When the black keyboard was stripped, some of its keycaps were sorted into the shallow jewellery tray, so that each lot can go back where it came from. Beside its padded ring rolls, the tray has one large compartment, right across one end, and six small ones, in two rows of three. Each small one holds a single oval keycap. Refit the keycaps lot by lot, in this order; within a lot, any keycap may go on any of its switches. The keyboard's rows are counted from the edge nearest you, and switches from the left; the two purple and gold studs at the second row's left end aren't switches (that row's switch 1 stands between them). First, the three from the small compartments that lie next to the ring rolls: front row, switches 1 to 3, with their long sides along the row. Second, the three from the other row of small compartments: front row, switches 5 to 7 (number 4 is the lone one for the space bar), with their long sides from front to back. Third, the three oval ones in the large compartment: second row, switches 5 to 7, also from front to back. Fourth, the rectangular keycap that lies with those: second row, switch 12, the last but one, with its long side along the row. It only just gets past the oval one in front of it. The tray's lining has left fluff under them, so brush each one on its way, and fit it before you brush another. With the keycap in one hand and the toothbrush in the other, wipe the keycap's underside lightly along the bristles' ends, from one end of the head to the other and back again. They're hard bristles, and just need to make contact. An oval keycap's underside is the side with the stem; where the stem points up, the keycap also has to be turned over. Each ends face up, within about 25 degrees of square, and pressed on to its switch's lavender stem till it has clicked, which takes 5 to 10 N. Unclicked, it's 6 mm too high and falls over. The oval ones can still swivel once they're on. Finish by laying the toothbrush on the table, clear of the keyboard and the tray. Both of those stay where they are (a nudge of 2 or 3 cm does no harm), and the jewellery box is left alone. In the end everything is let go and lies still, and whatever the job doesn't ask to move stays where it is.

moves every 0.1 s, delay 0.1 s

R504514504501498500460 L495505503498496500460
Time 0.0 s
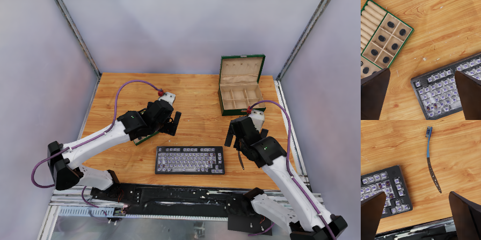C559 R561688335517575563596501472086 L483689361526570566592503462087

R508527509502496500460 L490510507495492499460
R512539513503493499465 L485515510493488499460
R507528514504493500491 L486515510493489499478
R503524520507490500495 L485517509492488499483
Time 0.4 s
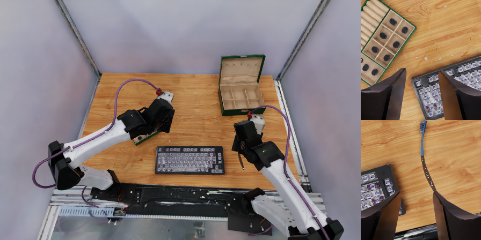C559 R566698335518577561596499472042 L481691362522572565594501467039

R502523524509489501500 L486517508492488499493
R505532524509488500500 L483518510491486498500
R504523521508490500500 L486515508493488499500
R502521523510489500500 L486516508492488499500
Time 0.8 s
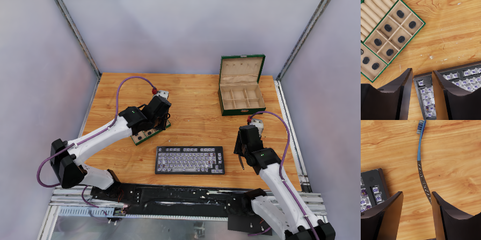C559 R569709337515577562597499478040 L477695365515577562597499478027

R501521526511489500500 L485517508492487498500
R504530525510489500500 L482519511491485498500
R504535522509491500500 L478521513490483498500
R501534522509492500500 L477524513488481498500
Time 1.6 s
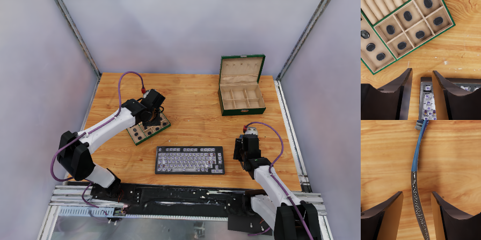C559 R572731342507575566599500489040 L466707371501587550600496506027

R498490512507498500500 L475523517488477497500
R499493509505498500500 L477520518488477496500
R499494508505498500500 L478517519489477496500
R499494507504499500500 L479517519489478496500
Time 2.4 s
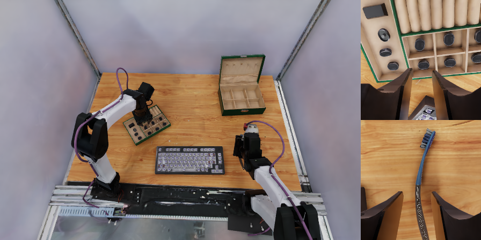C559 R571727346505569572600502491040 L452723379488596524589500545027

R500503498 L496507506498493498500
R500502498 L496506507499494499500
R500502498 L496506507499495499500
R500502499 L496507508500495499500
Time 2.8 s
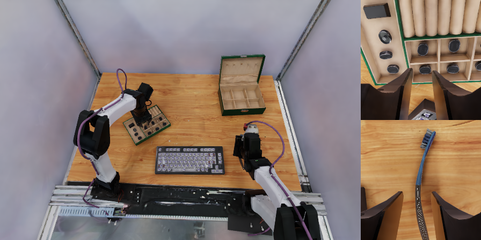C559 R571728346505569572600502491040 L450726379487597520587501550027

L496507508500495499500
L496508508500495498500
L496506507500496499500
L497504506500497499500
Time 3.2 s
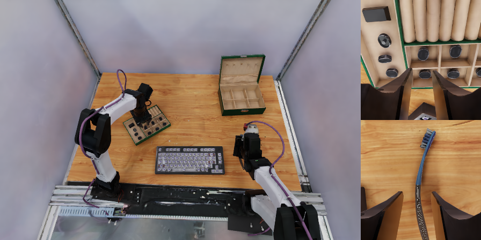C559 R571728346505569572600502491040 L450728380487597519585501552027

L498502504
L498501504
L498501504
L498501504
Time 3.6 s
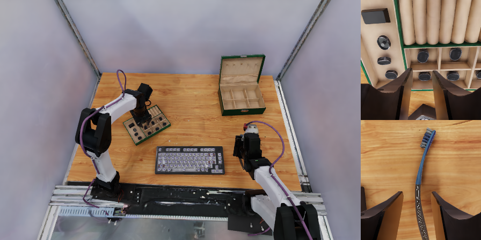C559 R571728346505570572600502491040 L450729381487597519585501552027

L498501503
L498500503
L499499502
L500499502
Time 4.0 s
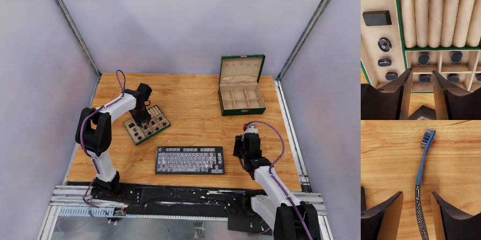C559 R571728345505570571600502491040 L449729381487597518584501554027

hold
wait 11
R500506500 L501505500500503500500
R500510500500502499500 L502510501500505500500
R500511501 L502511501500506500500
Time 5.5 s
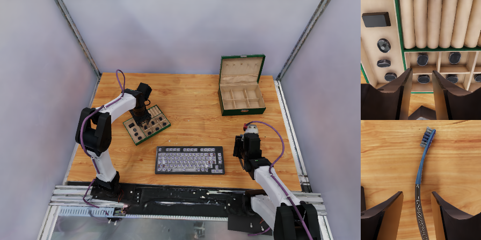C559 R571729345505570571600501491040 L449729382488597519584500554027

R501507504 L501510498499506500500
R499502507504501501500 L499507495499505501500
R498501508505500501500 L498506493498504501500
R498502507504500501500 L497506492498503501500
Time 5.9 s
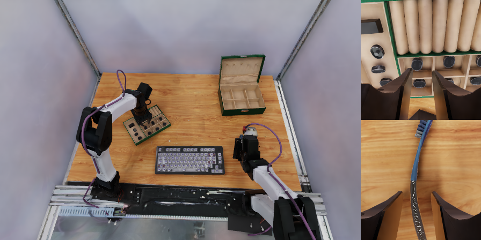C559 R572733344507572569599500489040 L450730384489597521586498552027

R498503507504500501500 L497506492497503501500
R498503507504500501500 L498505492498502501500
R498502505503500501500 L499502496
R498502502 L499501497
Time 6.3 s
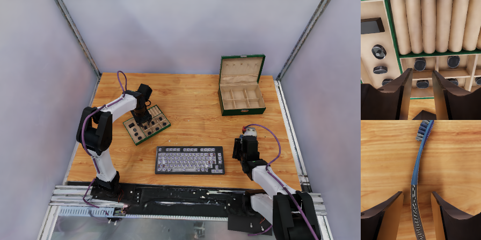C559 R572735345507570571599500489040 L450732382489597520587500550027

R498502500
R498503499 L501498501
R498502499 L501497501
R498502499 L501498501
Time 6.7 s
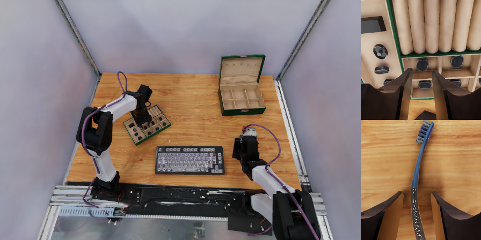C559 R572735346507570571599501489040 L449732382489598519587500550027

R498502498 L501498501
R498502498 L501498501
R498502498 L500498501
R498502498 L500498501
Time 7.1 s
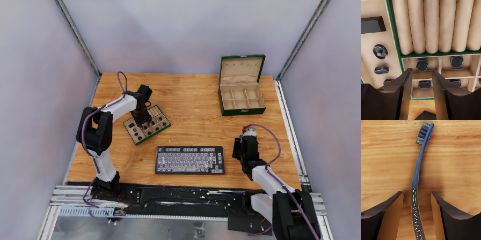C559 R572735346507569572599501489040 L449732382489598519587500550027

R498502498 L500498501
R498502498 L500498501
R498502498 L500498501
R499502498 L500502501
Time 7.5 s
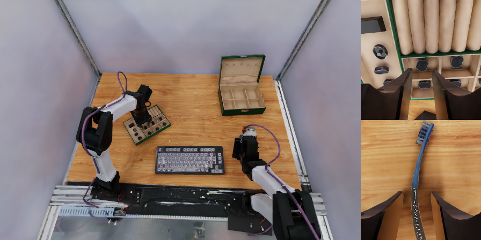C559 R572735346508569572599501489040 L449732382489598519587500550027

R499502498 L500505501
R499502498 L500506500
R500502498 L500509499
R500502498 L500510499
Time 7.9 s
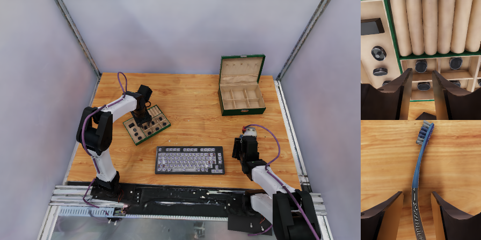C559 R572735346508569572599501489040 L450733382489597520587499550027

R500502498 L500511499
R500502498 L500511500
R500502498 L500512499
R500502498 L500510499
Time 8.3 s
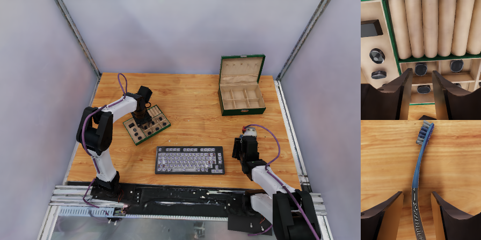C559 R572735346508569572599501489040 L450734382490597521587499550027

R500502498 L499510498
R500502498 L499509498
R500502498 L499509497
R499502499 L499509497497500501500
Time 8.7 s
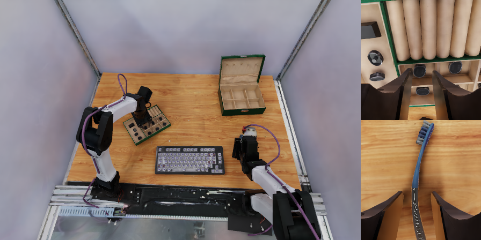C559 R572735346508569572599501489040 L450735383490597522587498550027

R499502498 L499508497497500501500
R500502499 L499508497497500501500
L499507497
R499502499 L499505498
L500502498
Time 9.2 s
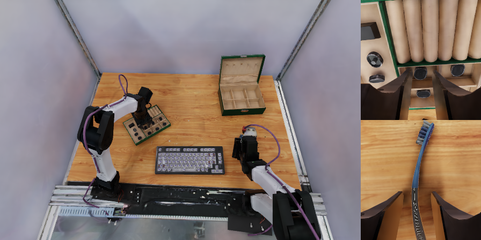C559 R572735346508569572599501489040 L450737382489597520587499550027

L500501499
hold
hold
R500500499500500500460 L500500499500500500473
R500500499500500500460 L500500499500500500473
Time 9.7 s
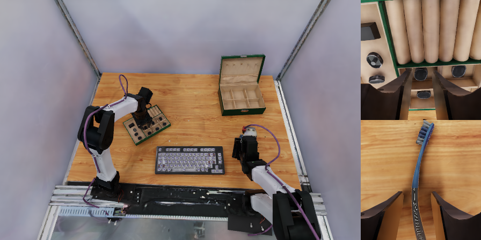C559 R572735346508569572599501489033 L450737382489597520587500550022

R499500499500500500474 L500500499500500500484
R500501499499500500491 L500500500500500500486
R500501499499500500491 L500499500500500500486
R500501499500500500491 L500499500500500500486
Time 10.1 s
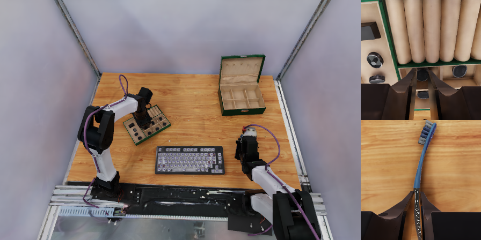C559 R572735346508569572599501489009 L449737382489597520587500550015

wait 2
R497479501500500502491 L500486500
R495456503500499504491 L500473500
R484445512503498511491 L502459500
R477436529510498516491 L505447502502502499490
R472441541515498520491 L516446500504508497490
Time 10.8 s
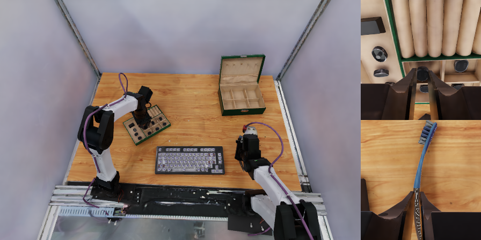C559 R569729344500573568599508491009 L449734381488598517587502550015

R469447544516498523491 L524449494505513495490
R478455539516499517491 L522462492504512496490
R477450543519499518491 L527469490504516495490
R475442549522498520491 L529471491504517494490
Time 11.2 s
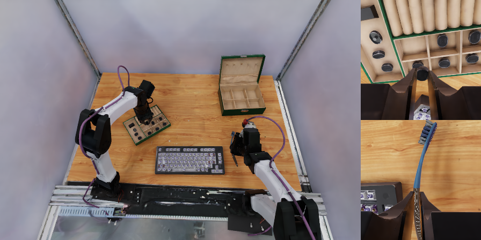C559 R560725347484573566596527493009 L455723381492598521591498542015

R481443549522499516491 L524474495504514495490
R479440551524498518491 L529470496506516493490
R487444544523499512491 L521473500506512494490
R482442546523498516491 L526470498507515493490
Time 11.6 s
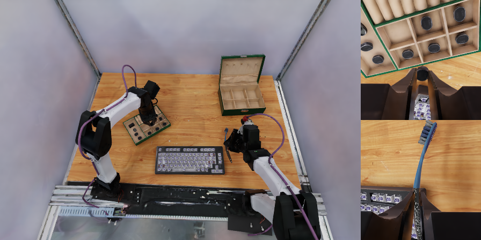C559 R553722351470567567590544496009 L461721378498598521595495530015

R479439547523496519491 L532467497508518492490
R484441545523497516491 L528470498507515493490
R482438544524496518491 L532468497508517492490
R479435542524495519491 L533467497508518491490
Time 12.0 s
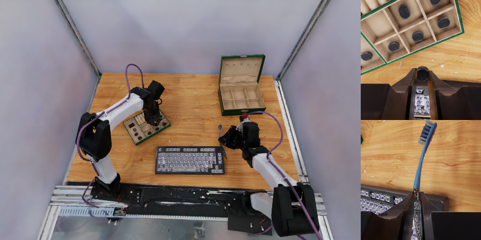C559 R547719354456560567581559500009 L468717375505597523598491516015

R484439540523496515491 L527470499507514492490
R482438538522495517491 L532467498508516491490
R481436536523493519491 L535465498508518491490
R478434534522490522491 L540463496509521490490
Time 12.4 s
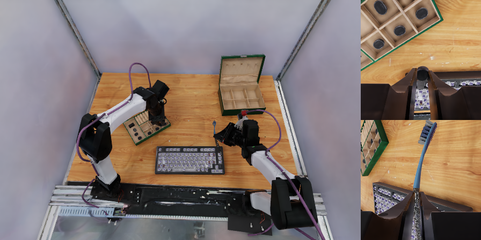C559 R540715357444550565569572505009 L475714374512596524599487503015

R477435530522488523491 L544461494509523489490
R477434526522486524491 L544464492508524489490
R479435520522484523491 L543465492508524490490
R481438515521483522491 L543466492507524490490
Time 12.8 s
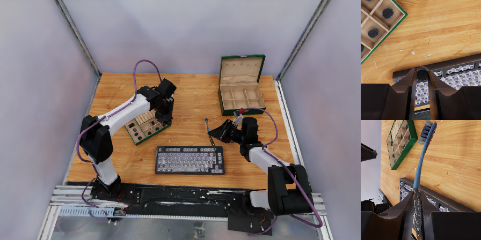C559 R533711358427536558550586510009 L486707371523594526597481483015

R484443509520481520491 L544469492507524490490
R486448505520479519491 L543473491506524491490
R490457501519479516491 L540478490505523492490
R494463500519481513491 L536479491504521493490
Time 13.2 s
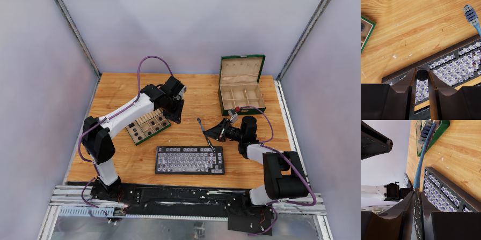C559 R527707356412519543528595515009 L498700369536590525589475462015

R497466500519484511491 L531480493504518493490
R500467504520490507491 L522483496503513494490
R501471505520492505491 L519485496503512495490
R502475506520494504491 L518485496502511495490
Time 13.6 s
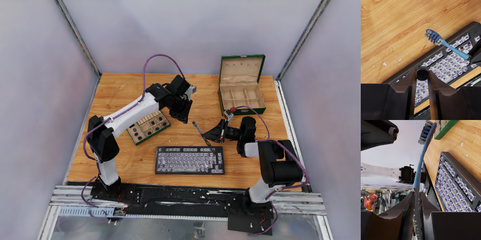C559 R525705352404508528513598516009 L505697367542588521582473449015

R503480507518494503491 L519485496502510495490
R503483508517495503491 L518485495502510495490
R503483508517496502491 L517486495502509495490
R503483509517497502491 L516486495502509495490
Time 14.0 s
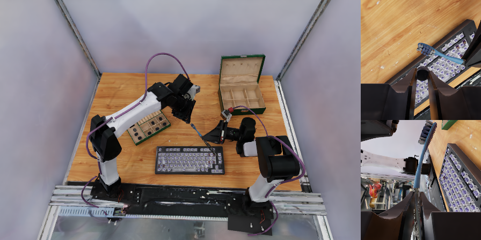C559 R525706350402504519508598518009 L508696366545587519578472443015

R503483509517498502491 L517486496503509495490
R503484511517499502491 L515487496502508495490
R503483513517500502492 L513487497502506496490
R503483514517502501492 L510488498502505496490
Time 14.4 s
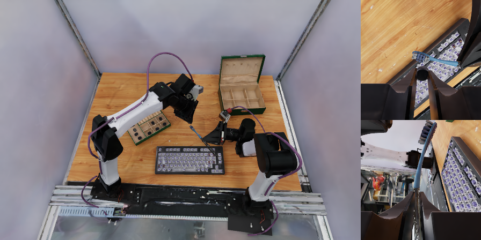C559 R525706348401502514504598518009 L511695365547586518574472439015

R504482515517503500492 L509489499502504496490
R504482516517504500492 L508490499502504496490
R503482517517504500492 L508490499501503496490
R503482517517505500492 L507490500501503496490
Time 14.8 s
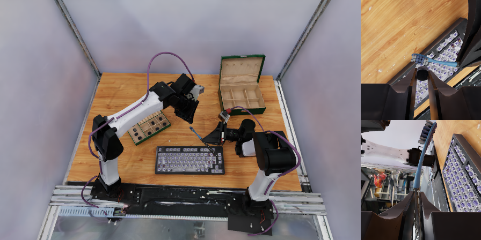C559 R525706347401501512503598518009 L511694365548586517573472438015

R503483516516504500492 L506492500501502497490
R502486512514504500492 L503497500
R501490508510503500491
R500493504507502500492
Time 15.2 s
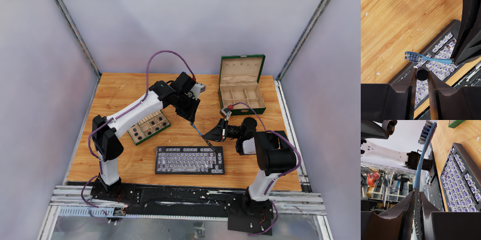C559 R526703351401500514503596527009 L513691365551585517571470436015

R500496503504501500492
R500499502
hold
hold
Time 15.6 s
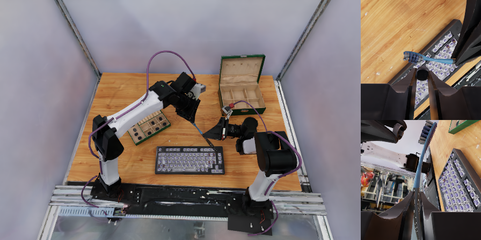C559 R526702352401499515504594533009 L513692365551585517571470436015

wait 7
L503504501502504501490
L504508501503508502490
L506510502504511503490
L506509501504511502490
L506506501503509501490
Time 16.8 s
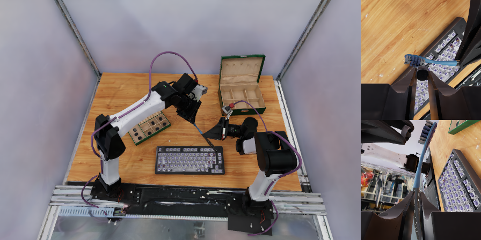C559 R526702352401499515504594533009 L514695365549586515568473432015

L504505500501506501490
L504505500500504501490
L503505500
L501504498
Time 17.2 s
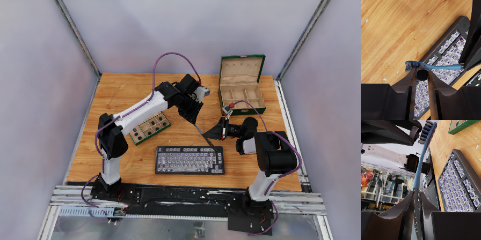C559 R526702352401499515504594533009 L515697366548586514565475428015

L501502498
L501501498
L501501498
L501501498
L501501498
L501501498
L500500498
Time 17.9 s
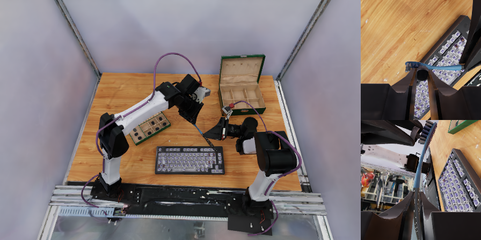C559 R526702352401499515504595532009 L515697366548587513564475428015

L500500498
hold
hold
hold
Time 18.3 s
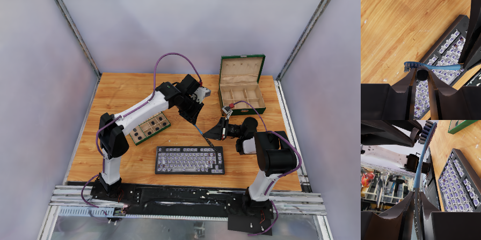C559 R526702352401499515504595532009 L515697366549587512564475427015

hold
L498501501504506501490
L497501503507511502490
L496502505510516503490
L495502507512519504490
L495502508513521504490
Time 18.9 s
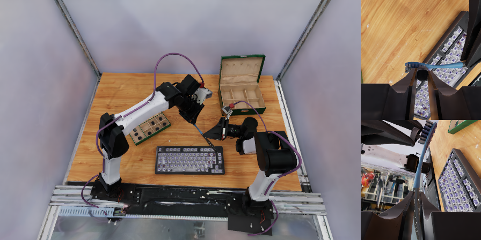C559 R526702352401499515504595532009 L515698366549587512556479420015

L495502508514521504490
L495501508514522504490
L495501509514522504490
L496501507510516503490
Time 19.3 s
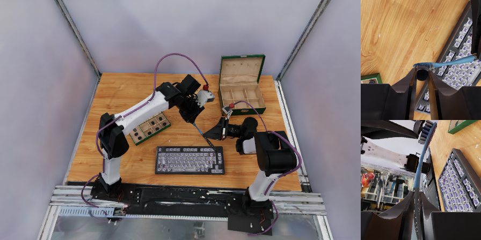C559 R526702352401499515504595532009 L513698368548587512539491408015

L497501505507510502490
L498501503504504501490
L498501502
L498501501
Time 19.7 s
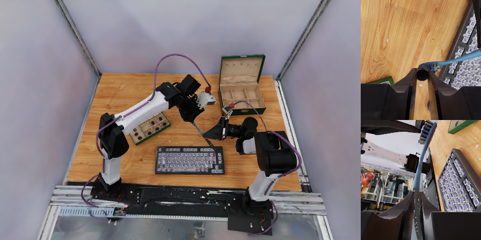C559 R526702352401499515504595532009 L513698369548587513529498404015

L498501501
L498501501
L498501501
L497500501
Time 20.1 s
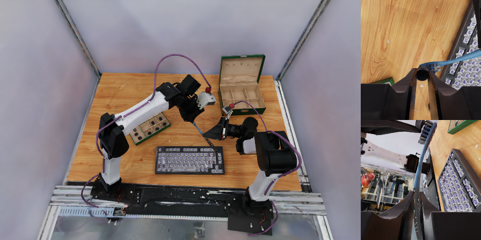C559 R526702352401499516504595532009 L513698369548587513528498404015

L497499500
L497499500
L497499500
L497499500
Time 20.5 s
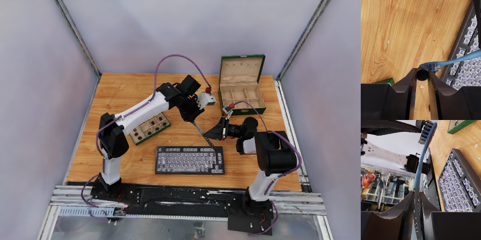C559 R526702352401499516504595531009 L513699370549586513528498404015

L496499500501502502490
L496499501502504502490
L497499500502504502490
L497499500502503501490
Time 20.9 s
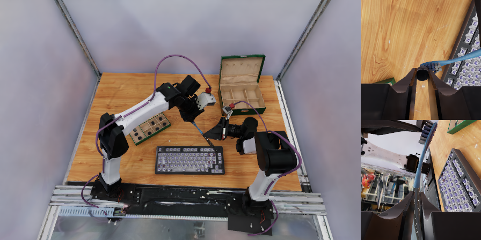C559 R526702352401499516504595531009 L513699370548587513527500404015

L498499498497496500490
L498499496493490499490
L500499494490484498490
L501498492487480497490
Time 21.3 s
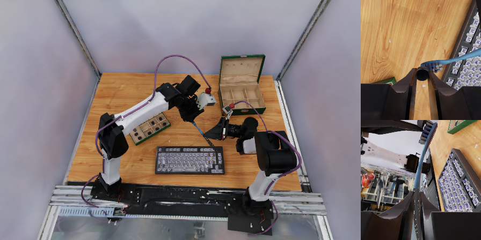C559 R526702352401499515504595532009 L513699370548587514529499404015

L502498490486478496490
L503498490484477496490
L504497489484477495490
L505497489483477495490
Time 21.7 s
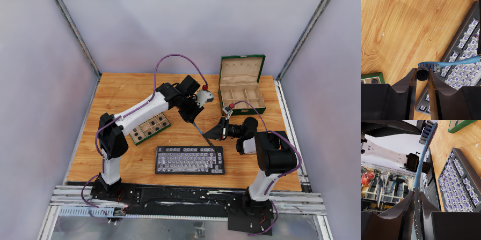C559 R526702352401499515504595532009 L513699369547587515546491412015

L506497489483477495490
L506497488483477494490
L506497490486483495490
L505497492489489496490
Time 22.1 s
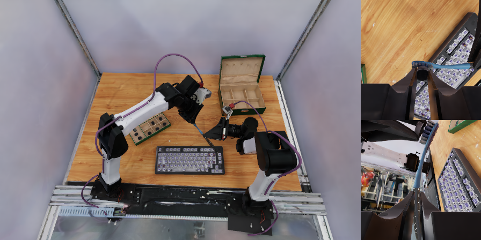C559 R526702352401499515504595532009 L514698367547587516562480424015

L504497493492494497490
L503497494494497497490
L503498494495498498490
L503498494495499498490
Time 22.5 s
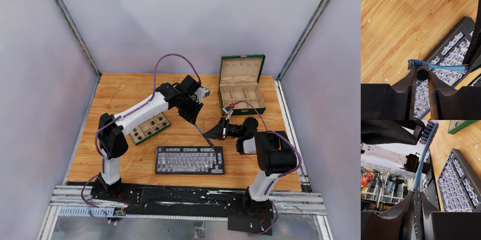C559 R526702352401499515504595532009 L514698367547587515566477429015

L503498494496499498490
L502498496497500499490
L502498499
L501498501
